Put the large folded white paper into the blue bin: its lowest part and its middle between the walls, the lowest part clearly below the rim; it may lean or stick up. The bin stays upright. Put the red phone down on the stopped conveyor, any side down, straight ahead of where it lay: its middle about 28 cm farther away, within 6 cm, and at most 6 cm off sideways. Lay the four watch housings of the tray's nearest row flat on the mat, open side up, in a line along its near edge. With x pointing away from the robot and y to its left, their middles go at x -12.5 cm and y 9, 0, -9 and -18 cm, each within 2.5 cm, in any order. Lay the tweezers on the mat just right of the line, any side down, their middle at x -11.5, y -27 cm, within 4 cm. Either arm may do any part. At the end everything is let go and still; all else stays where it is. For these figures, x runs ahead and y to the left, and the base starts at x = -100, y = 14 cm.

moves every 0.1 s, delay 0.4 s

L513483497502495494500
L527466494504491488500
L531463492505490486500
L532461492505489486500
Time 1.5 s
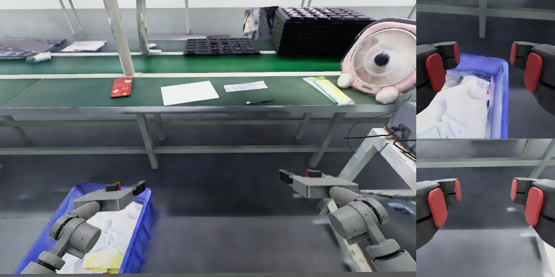C543 R602689395501566575600500499106e611634246 L402709393502567575600497499106e396636240 E500543

L531462491504489486500e528497484
L531462492504490486500e523496485
L532461493505490487500
L531462492505489486500
L530461493505489486500e518495489
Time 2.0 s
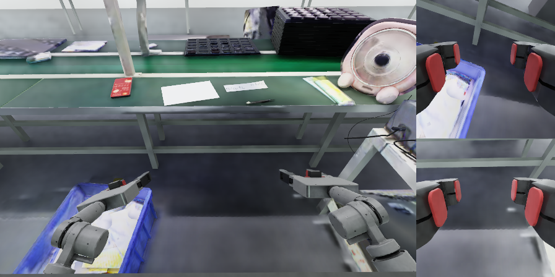C543 R602689395501566575600500499106e611634246 L416689390503559581594472517106e412635233 E500543

L531460495505489487500e501500495
L531461496505489487500
L529461497505490487500
L531461499505491486500e500502511
L532460501505492485500e498503515
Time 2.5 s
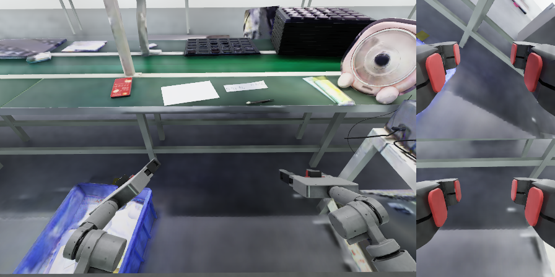C543 R602689395501566575600500499106e611634246 L432669387500551586578447532106e424633227 E500543

L532460503505493485500
L532462504506494484500
L534460505506494484500e500501525
L534461506506494484500e499501535
L532462507506493484500
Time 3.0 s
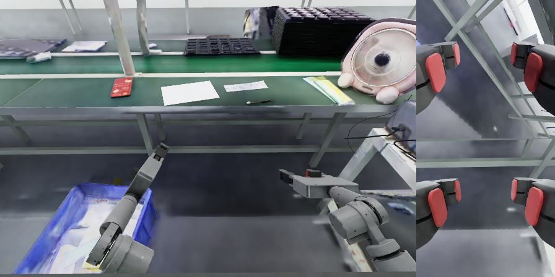C543 R602689395501566575600500499106e611634246 L449649387498543590555425537106e426633232 E500543

L534460508506493484500
L532462509505494484500e503491549
L531463511506494484500e503487552
L519475512504496490500
L509488511502498497500
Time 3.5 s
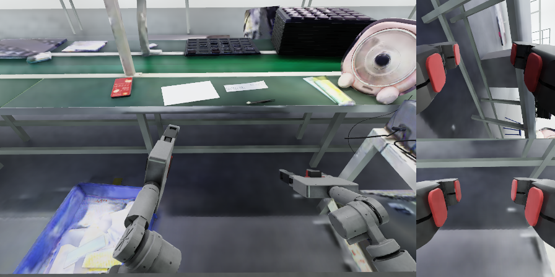C543 R602689395501566575600500499106e611634246 L467630390499534594524409533106e428631247 E500543

L506492511501499498500
L506494511
L507493511501500498500
L506491511
L504496511
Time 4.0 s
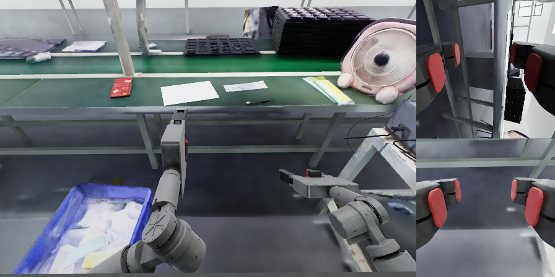C543 R602689395501566575600500499106e611634246 L476619396498529596507405529106e430626264 E500543

L502498512
L502499513
L502498514
L501498513
L501498513
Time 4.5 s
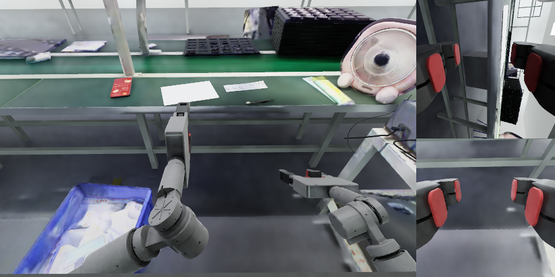C543 R602689395501566575600500499106e611634246 L478616402498528596505404528106e430623271 E500543

L502499510
L502499510
L501499512
L501499513
L501499513
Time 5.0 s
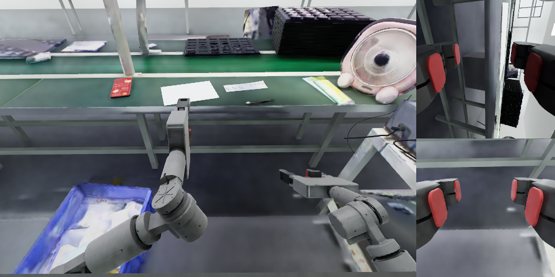C543 R602689395501566575600500499106e611634246 L478616410498528596504404528106e429621276 E500543

L501499513
L501499512
L502498510
L502498505
L501499505
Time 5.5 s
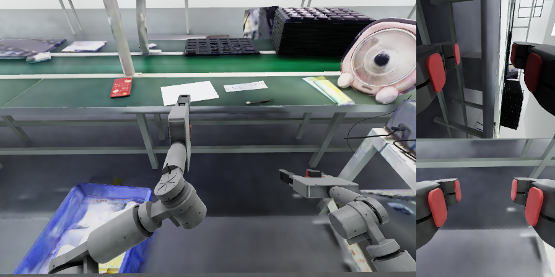C543 R602689395501566575600500499106e611634246 L477616417498528596505404528106e428618280 E500543

L501499507
L501499507
L501499506
L501499506
L502499505
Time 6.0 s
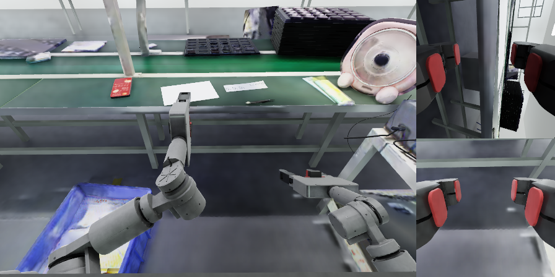C543 R602689395501566575600500499106e611634246 L477616422498528596505404528106e428616283 E500543

L502499505
L501499504
L501498504
L502499503
L501499503
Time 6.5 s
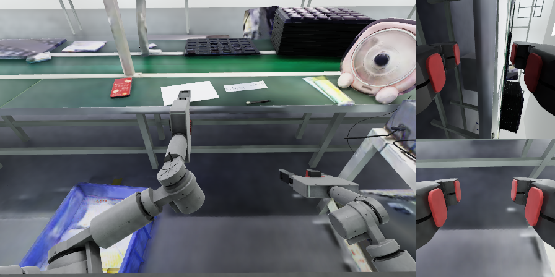C543 R602689395501566575600500499106e611634246 L477617425498528596505404528106e428615285 E500543

L501499503
L502499503
L502499503
L501499503
L501499504
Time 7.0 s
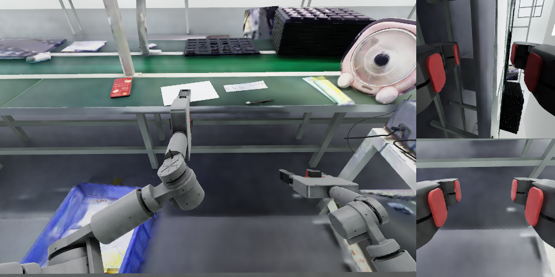C543 R602689395501566575600500499106e611634246 L477617427498528596505404528106e428614286 E500543

L501499504
L501499503
L502499501
L502499500
L501499500
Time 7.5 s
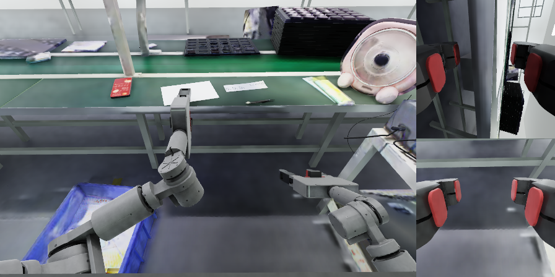C543 R602689395501566575600500499106e611634246 L477617429498528596505404528106e428613287 E500543

L501499499
L502499499
hold
L500501500
L500503500
L500504500
L500504500
L500503500
L501503499
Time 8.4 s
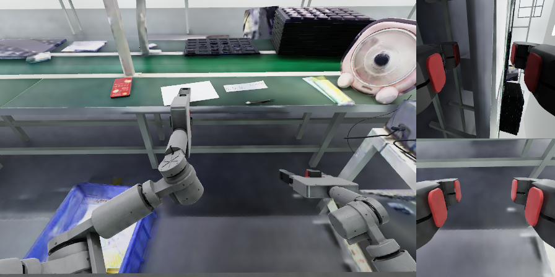C543 R602689395501566575600500499106e611634246 L477617430498528596504404528106e427612288 E500543

L501503499
L500504500
L500504500
L501503500
L501503500
